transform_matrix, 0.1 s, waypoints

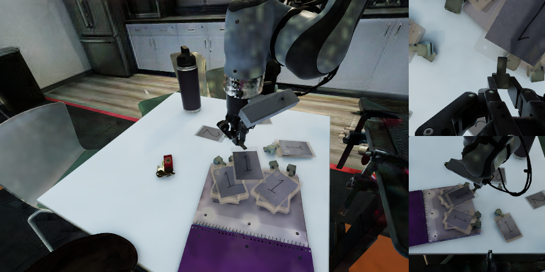R 524 101 101, 5 -11 -99, 60 80 -6, 20. Camera 403 541 467, 37 -70 -61, -91 -42 -7
matrix: -0.798 0.600 0.047 0.524 0.593 0.797 -0.114 0.101 -0.106 -0.063 -0.992 0.101; gripper: 0.020

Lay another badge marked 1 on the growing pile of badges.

matrix: -0.988 0.122 0.094 0.492 0.115 0.991 -0.072 0.073 -0.102 -0.060 -0.993 0.105; gripper: 0.000
